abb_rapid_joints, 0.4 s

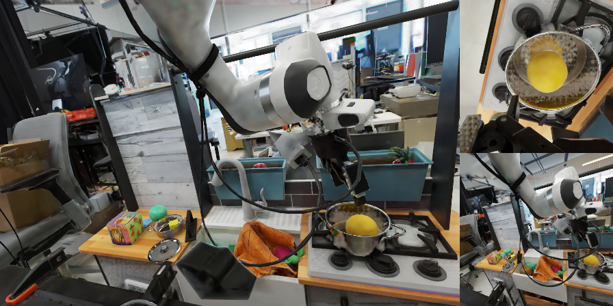R joints -22 58 -10 -84 -6 151 46, 644 -399 153, 9 -24 -97, 93 38 -1, 89. Camera 151 -364 435, 87 41 -29, 36 -91 -18
MoveAbsJ [-22.4,57.9,-9.7,-83.8,-5.6,151.4,45.5], vmax, fine, tool0;
g_MoveTo 89.0;

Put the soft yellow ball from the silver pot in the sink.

MoveAbsJ [-22.9,58.5,-9.5,-82.5,-4.9,150.7,45.2], vmax, fine, tool0;
